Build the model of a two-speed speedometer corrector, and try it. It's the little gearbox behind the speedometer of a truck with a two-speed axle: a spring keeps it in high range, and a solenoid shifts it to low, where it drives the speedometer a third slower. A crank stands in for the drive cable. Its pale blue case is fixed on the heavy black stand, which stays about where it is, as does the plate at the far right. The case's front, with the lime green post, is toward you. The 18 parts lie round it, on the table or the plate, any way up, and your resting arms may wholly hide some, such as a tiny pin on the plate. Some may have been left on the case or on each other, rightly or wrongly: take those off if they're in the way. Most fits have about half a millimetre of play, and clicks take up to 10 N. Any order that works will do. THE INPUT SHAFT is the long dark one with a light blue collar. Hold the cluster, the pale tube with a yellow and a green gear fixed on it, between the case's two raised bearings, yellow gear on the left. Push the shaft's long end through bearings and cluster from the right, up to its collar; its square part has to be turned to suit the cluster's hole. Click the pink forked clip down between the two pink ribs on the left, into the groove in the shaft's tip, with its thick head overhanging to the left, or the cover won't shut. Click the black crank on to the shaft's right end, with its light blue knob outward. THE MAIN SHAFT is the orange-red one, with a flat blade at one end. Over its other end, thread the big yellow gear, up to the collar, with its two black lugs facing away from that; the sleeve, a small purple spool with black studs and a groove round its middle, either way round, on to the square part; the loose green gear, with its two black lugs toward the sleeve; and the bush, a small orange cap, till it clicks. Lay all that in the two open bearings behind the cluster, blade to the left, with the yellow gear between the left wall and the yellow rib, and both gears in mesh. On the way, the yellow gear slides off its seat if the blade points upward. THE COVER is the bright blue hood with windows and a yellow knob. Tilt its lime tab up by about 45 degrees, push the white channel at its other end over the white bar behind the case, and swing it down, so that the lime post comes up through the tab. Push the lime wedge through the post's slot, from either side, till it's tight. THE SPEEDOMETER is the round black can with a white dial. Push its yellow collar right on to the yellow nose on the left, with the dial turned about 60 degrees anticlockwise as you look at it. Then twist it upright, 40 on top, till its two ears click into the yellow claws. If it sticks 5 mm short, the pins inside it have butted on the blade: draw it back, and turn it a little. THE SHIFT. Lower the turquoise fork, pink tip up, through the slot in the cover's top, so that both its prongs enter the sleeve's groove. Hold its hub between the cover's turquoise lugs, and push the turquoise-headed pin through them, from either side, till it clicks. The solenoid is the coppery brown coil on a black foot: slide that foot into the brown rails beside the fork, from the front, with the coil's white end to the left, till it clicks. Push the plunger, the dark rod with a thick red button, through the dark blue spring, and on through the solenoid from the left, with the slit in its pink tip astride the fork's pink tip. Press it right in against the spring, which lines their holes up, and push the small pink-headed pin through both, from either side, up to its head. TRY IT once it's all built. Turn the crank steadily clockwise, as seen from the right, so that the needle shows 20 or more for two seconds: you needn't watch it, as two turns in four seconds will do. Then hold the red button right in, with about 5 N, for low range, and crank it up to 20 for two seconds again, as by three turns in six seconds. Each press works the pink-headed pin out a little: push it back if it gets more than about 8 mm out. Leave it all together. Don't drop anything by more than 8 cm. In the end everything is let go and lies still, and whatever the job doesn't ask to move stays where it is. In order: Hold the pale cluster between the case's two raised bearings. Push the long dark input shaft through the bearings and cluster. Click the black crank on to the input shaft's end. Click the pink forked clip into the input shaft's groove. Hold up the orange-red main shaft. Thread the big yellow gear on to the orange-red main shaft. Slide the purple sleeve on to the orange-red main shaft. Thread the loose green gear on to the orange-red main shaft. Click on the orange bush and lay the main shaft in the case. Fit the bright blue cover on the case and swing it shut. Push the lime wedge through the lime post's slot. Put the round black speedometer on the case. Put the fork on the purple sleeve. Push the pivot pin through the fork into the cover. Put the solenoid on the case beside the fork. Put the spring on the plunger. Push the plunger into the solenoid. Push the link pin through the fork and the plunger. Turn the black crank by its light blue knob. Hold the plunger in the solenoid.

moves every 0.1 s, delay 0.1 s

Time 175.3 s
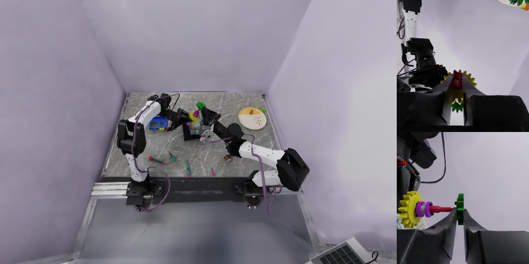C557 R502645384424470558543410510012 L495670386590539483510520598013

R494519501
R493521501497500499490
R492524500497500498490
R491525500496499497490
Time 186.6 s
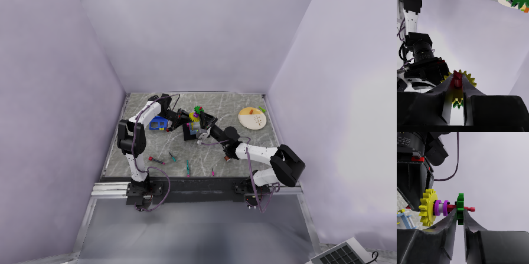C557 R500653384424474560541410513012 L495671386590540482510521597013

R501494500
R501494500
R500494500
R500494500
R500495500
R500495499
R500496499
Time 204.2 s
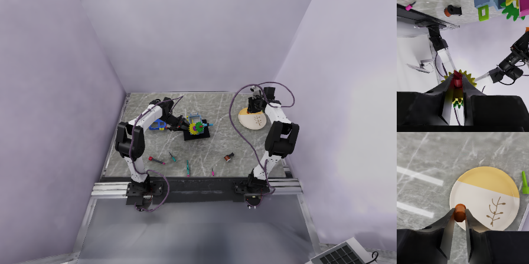C557 R583693430477570568594498534018 L494682377579559483531485594013

R470473481508492502490
R475477487507493502490
R474473488508493503490
R473474486507494503490
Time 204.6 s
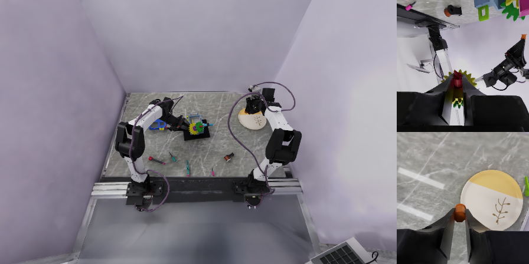C557 R576686423473566570592497539018 L494682377579559483531485594013

R469476479506493504490
R473478485506494504490
R473477484506494504490
R474480481504495505490
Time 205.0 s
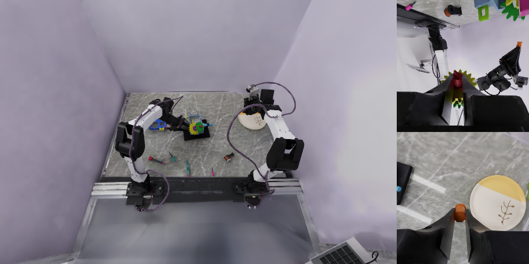C557 R570680417468561572590496543018 L494682377579559483531485594013

R469481476504494505490
R473483482503495504490
R473481481503495505490
R472482481503495505490
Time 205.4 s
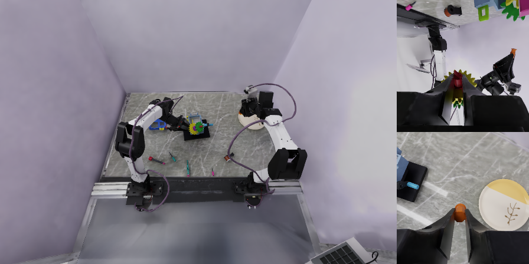C557 R562673410463557574588496547018 L494682377579559483531485594013

R468483476502494505490
R474487481502495504490
R475484481502496504490
R476486481502496505490
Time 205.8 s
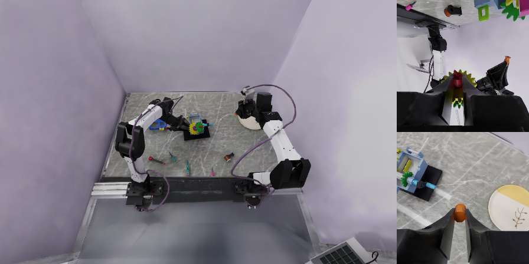C557 R554667402457552573585497552018 L494682377579559483531485594013

R470486476501495505490
R476489482501496504490
R477486483502497504490
R477487483501498504490
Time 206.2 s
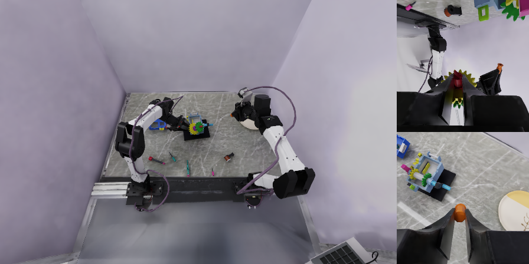C557 R546662394450548572582499558018 L494682377579559483531485594013

R471487478501497505490
R476489483501497504490
R477488484501498504490
R477489485501498505490
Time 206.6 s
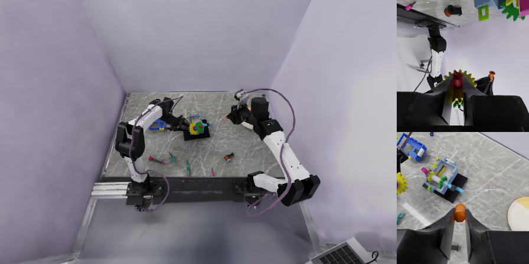C557 R538658386444544570578500563018 L494682377579559483531485594013

R470488481501497505490
R476490485501497504490
R476487486502498505490
R475487487502498506490
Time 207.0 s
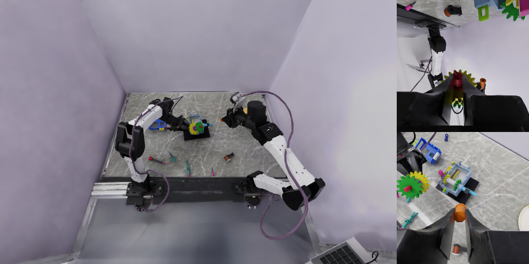C557 R530654378438541567574502567018 L494682377579559483531485594013

R468486483503496507490
R473487488503497506490
R473485490504497508490
R473485494505498509490
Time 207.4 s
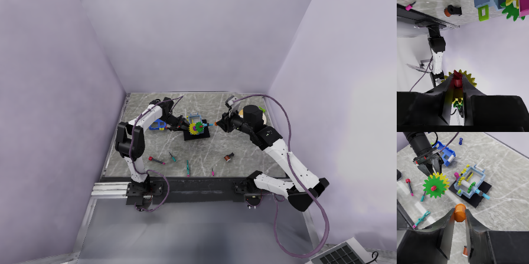C557 R522652371432538562569505572018 L494682377579559483531485594013

R472486494505497509490
R471486494505496509490
R475485498505497509490
R477486500504498509490
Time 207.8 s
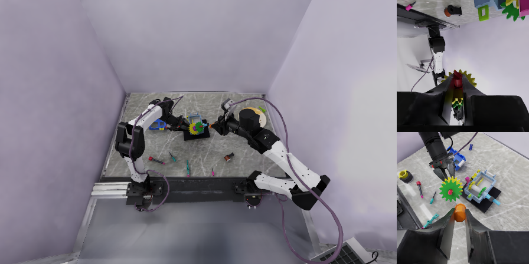C557 R515651366426533559564507576018 L494682377579559483531485594013

R482487502504499508490
R484490505504499507490
R486493507503500506490
R485495507503500506490
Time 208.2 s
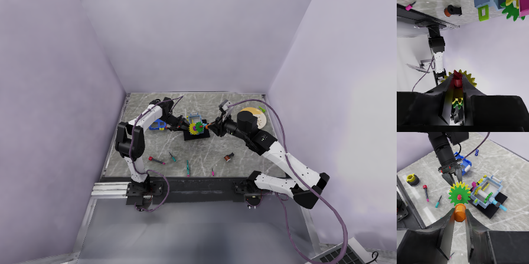C557 R512650364424529558562509578018 L494682377579559483531485594013

R486494507503500505490
R487496508503500504490
R488498510503501504490
R488501511502501503490
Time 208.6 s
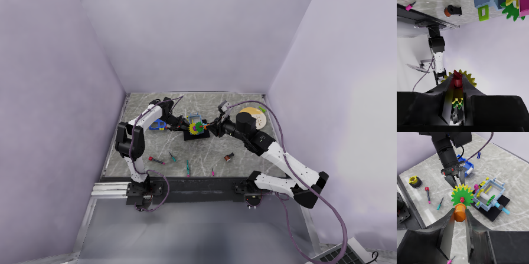C557 R510650364422527557561510579018 L494682377579559483531485594013

R489501510
R490498509
R491495509502501502490
R492496508
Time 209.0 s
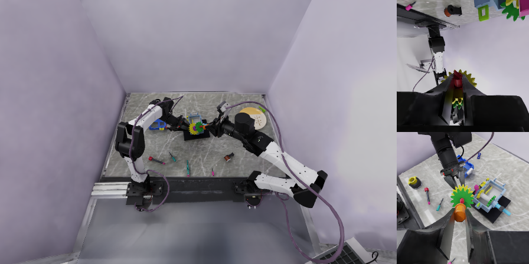C557 R509652365422526557561510579018 L494682377579559483531485594013

R492496508
R492496508
R493496507
R496495505
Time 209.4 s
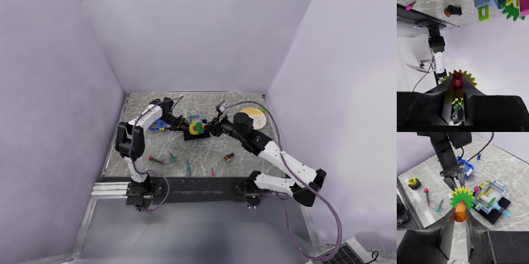C557 R507652366423526557561510578018 L494682377579559483531485594013

R498493502
R500493500
R500495500
R500496499
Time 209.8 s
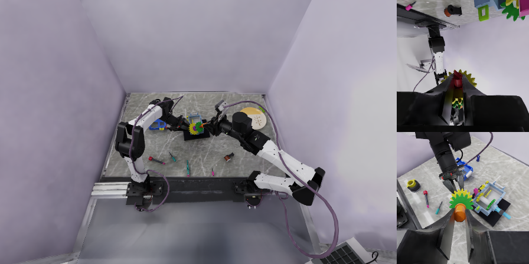C557 R507652367423525558562510578018 L494682377579559483531485594013

R500496499
R501497499
R501497499
hold
hold
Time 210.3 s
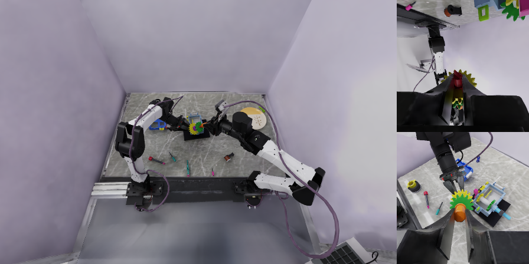C557 R507651367422524558562510578018 L494682377579559483531485594013

R500500500
R498503501499500499490
R497504502498499498490
R496506503498499498490
R496507503497499498490
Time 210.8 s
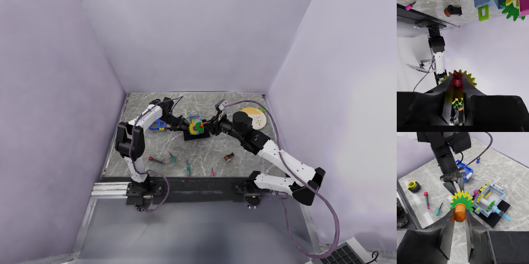C557 R506650367422524558562510578018 L494682377579559483531485594013

R498510502497500497490
R499509501498500498490
R499507500498500498490
R500508500498500498490
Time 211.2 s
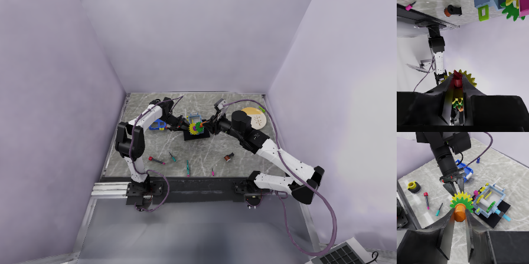C557 R506651368422525558562510578018 L494682377579559483531485594013

R500508500498499498490
R500507500498499498490
R500507500
R499506499
R499503499
hold
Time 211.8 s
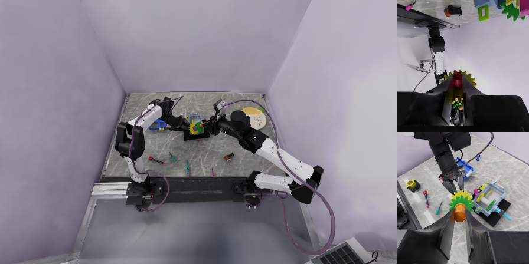C557 R506652368423527558562510578018 L494682377579559483531485594013

hold
hold
hold
R500501500
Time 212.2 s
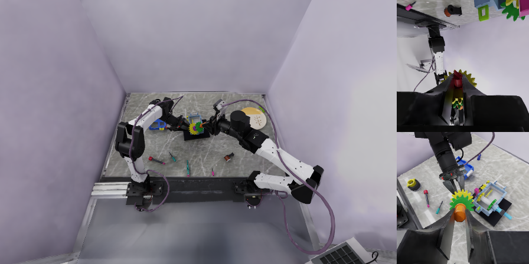C557 R505652367422527557561510578018 L494682377579559483531485594013

hold
R500502501
R499503501
R498504502
R497505502
R496507502
R495507503
R495509504
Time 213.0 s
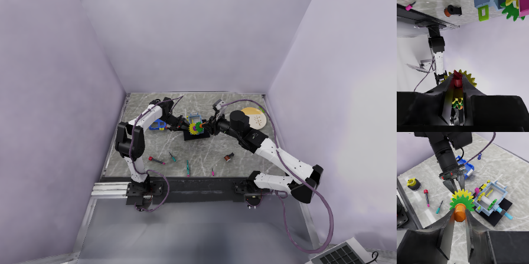C557 R505653368422527557561510579018 L494682377579559483531485594013

R495512505
R494515505
R494517505
R495517504 L502499498
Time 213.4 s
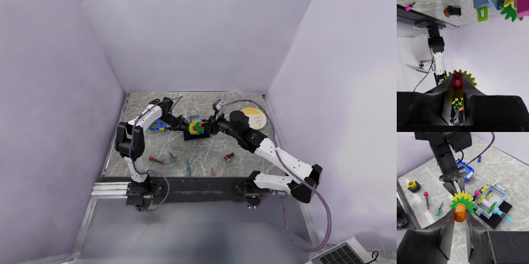C557 R504652369422525557561510579018 L493682377579559484530485594013

R496516503 L502499498
R497516502498501498490 L503498497
R497517502498501498490 L503498497
R497517501498501497490 L503498497
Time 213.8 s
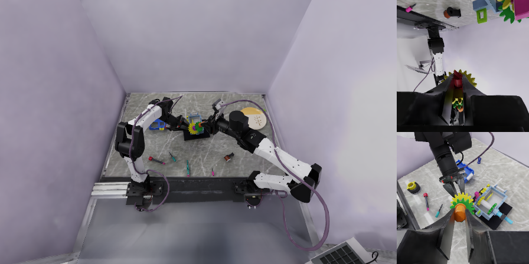C557 R504652369422524557561510579018 L493682377579559484530485594013

R497517501498501497490 L502498498
R498517501497501497490 L503498497
R498516501497500497490 L503497497
R498517501497500497490 L503497497
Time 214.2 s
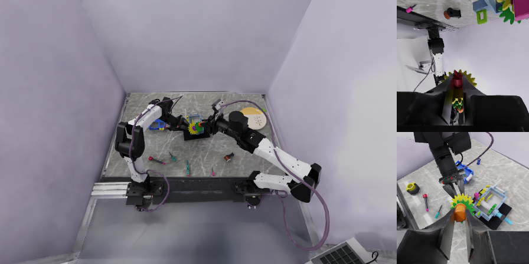C557 R503654369422524558561510579018 L494682376579560483531485594013

R501511500498501498490 L499498500
R505500498 L496498504
R506496497 L496498503
R508492496500500500490 L498498502
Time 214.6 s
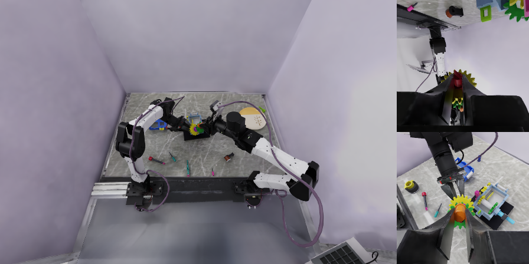C557 R502656370422525558561510578018 L494682376578560483532485594013

R509487495 L498498502
R511483494501500501490 L498498502
R512479493 L498499502
R512482491500500500490 L497500502
R513486490499501498490 L497501502
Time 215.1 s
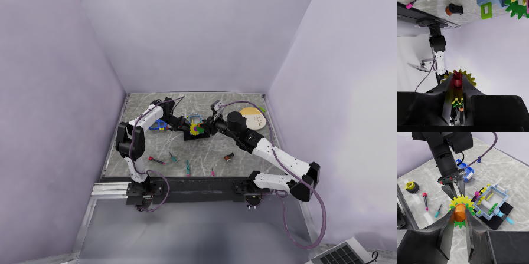C557 R503654369422525558561510579018 L495681376580558482532485594013

R513490489498501497490 L497501502
R512492491498501498490 L499502501
R510493493 L499502501
R508493495 L499502501
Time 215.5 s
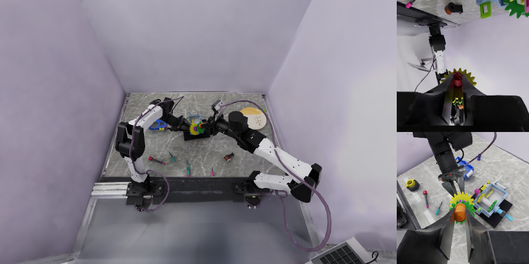C557 R504654368423527557562510578018 L494681376580558482532485594013

R507493495 L499502501
R507492495 L499502501
R507493495 L499502501
R507492495 L499502501
R507492495 L499502501
R507492495 L499502501
R507492495 L499502501
R506491496 L499502501
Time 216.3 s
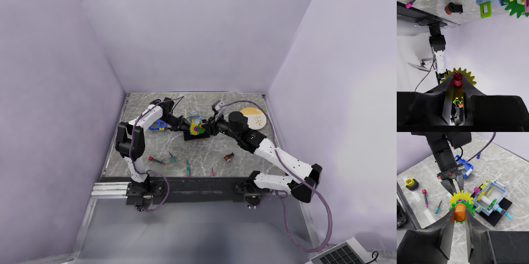C557 R505655368424529558563510577018 L494681376580558482532485594013

R504490497 L499502501
R503489497 L499502501
R503489497 L499502501
R505490497502500503490 L499502501
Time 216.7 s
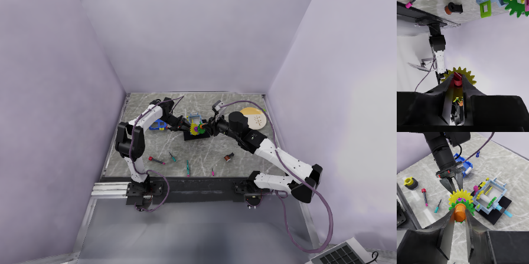C557 R505655368424529558563510577018 L494681376580557482532485594013

R507490497503500506490 L499502501
R508492497503500508490 L499503502
R508494497503500509490 L499504502
R507495497503500510490 L498506503
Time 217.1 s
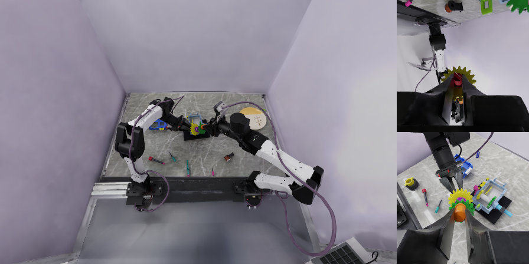C557 R507655367424527559563511577018 L495680375580557482532484593013

R505495498503499511490 L498506504
R505495498504499511490 L498506504
R504494498504499512490 L498506504
R504494498504499511490 L498506504
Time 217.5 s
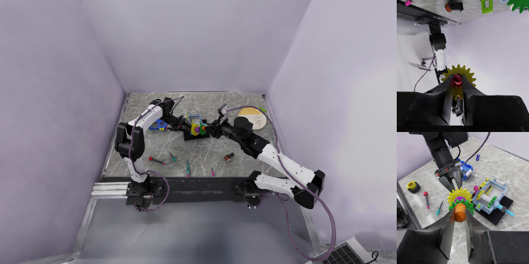C557 R509657367423521560563515576018 L495680375580557482532484593013

R504494498504499511490 L498506504
R502493499503499509490 L498506504
R501492499503498507490 L498506504
R500492499503498505490 L498506504
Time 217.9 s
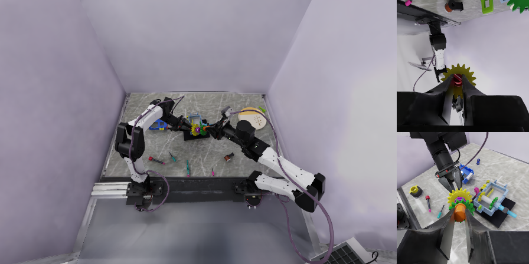C557 R510657366422516561563518576018 L495680375580557482532484593013

R500492499503498504490 L497506504
R499492499503498504490 L497506504
R499492500503499504490 L498506504
R499492500503499504490 L498506504
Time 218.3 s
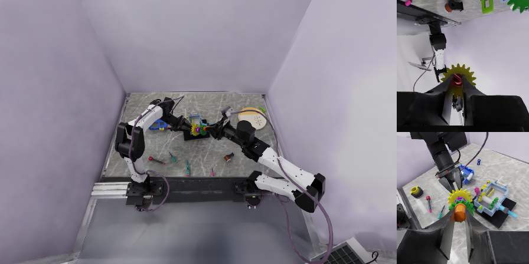C557 R510657366422515560562519576018 L495680375580557482532484593013

R499491500503499504490 L498506504
R499492500503499503490 L498506504
R499492500502499503490 L498506504
R503489498502499502490 L498506504
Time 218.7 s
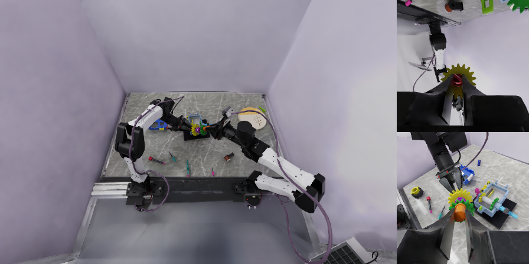C557 R510657366422514560562519576018 L495680375580557482532484593013

R507487496 L498506504
R511485494501500500490 L498506504
R514485493 L497507504
R513487494 L496508506500499504490
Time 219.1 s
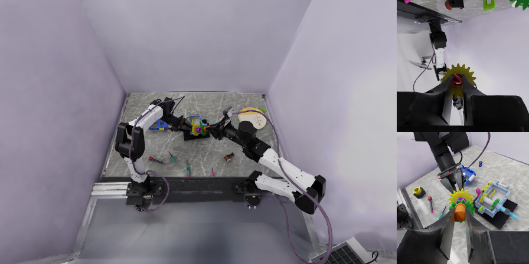C557 R511656365420514559560519577018 L496679374581555481533484593013

R507487498 L494509508500498504490
R502488500502501501490 L492510509501497505490
R498487502503501502490 L492510510501497505490
R497487502503500503490 L492511510502497505490
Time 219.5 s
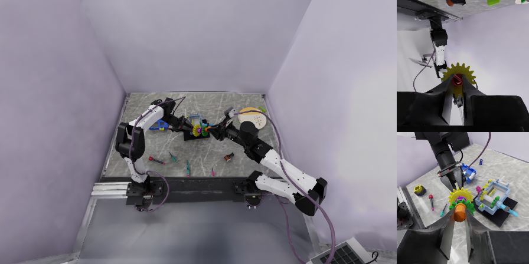C557 R512656364420514559560520577018 L496678373582554479533485593013

R496489503503501503490 L492511510502497505490
R495491505503501503490 L492511510502497505490
R495491504503501502490 L492511510502497505490
R496491505503501502490 L493511510502497505490
R497491504503501502490 L494511509502498505490
R497491504503501502490 L494511508502498505490
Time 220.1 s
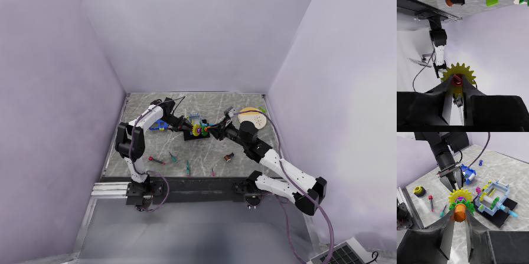C557 R512656365420514559560520577018 L496678374582554480533485593013

R497491503503501502490 L494511508502498505490
R497491503503501502490 L494511508502498505490
R497491503503501502490 L494511508502498505490
R497491503503501502490 L494511508502498505490
R498493504503501502490 L494511508502498505490
R498495504503501502490 L494511508502498505490
R498497504503501502490 L494511508502498505490
R498500504503501502490 L494511508502498505490
R498501504 L495511508502498505490
R498501504 L495510507501498505490
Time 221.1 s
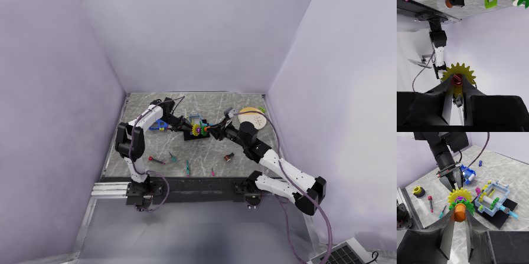C557 R512657365420512559560519577018 L495679374581555481532485593013

R498502503 L496509507501499504490
R498503503 L496508506501499503490
R499504503 L497508506501499503490
R499506503 L497507505501499503490
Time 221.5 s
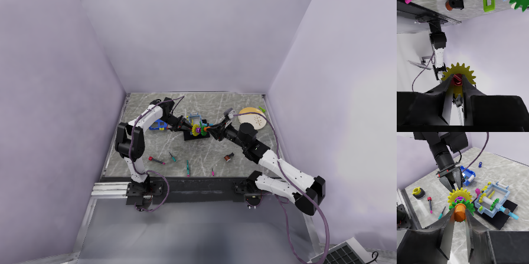C557 R511658366420510559560519577018 L495680375581556481532485593013

R498504503 L498507505501499503490
R497502502 L498507505
R496500503 L499506504
R495499503 L499506504
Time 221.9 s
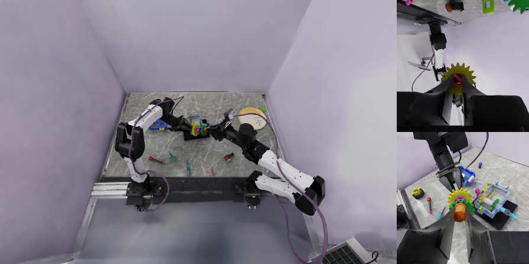C557 R511659366420510560560519578018 L494680375580557482532485594013

R495498503 L499505504
R495497504 L499505504
R496495504 L499504504
R496495504 L500504503
R496494504 L500503503
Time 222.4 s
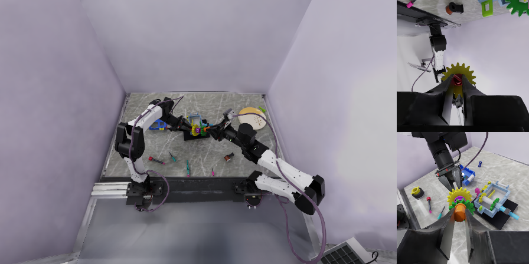C557 R511660366420511560560519577018 L494681375579558482532485594013

R497493504 L500503503
R497493504 L500503503
R497493503 L501502502
R498493502 L502502501
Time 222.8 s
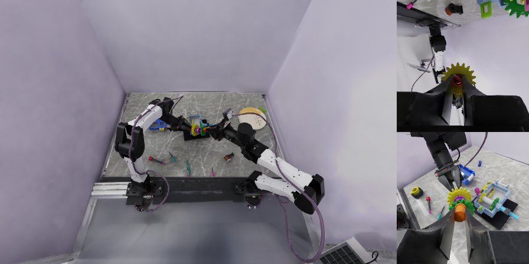C557 R510660367421512560561519577018 L494681376579558483531485594013

R499493501 L502501500
R500498501 L506497494500503498490
R500502501 L508493490500504497490
R501503501 L508492490500504497490
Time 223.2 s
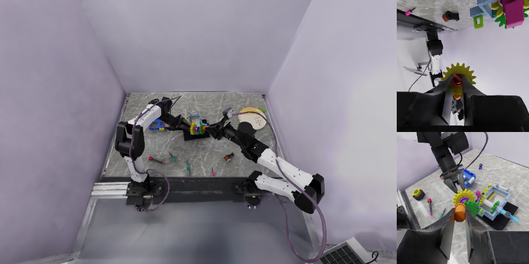C557 R510657367420510559560519578018 L492683379578561486529486595013

R501503501 L507492491499503497490
R501503501 L504492494499502497490
R501503501 L501493496500501497490
R501503501 L500493498500501497490
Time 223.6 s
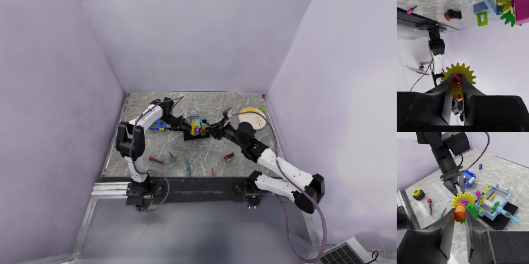C557 R510657367420510559560519578018 L494683377578560484531486594013

R500503501 L500494498
R500503501 L500495498
R500502500 L499496499
R500502500 L499497500
